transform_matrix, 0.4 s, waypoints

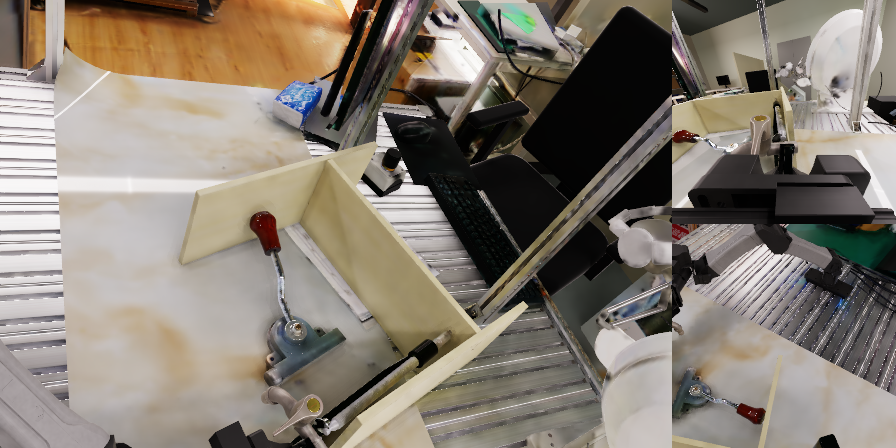R 581 -314 94, 95 30 -3, 29 -95 -12, 18. Camera 325 -509 765, 45 57 -68, 89 -30 34
matrix: 0.063 0.291 0.955 0.581 -0.103 -0.950 0.296 -0.314 0.993 -0.117 -0.030 0.094; gripper: 0.018

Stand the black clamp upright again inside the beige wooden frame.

matrix: 0.064 0.244 0.968 0.583 -0.062 -0.967 0.248 -0.318 0.996 -0.075 -0.047 0.094; gripper: 0.000
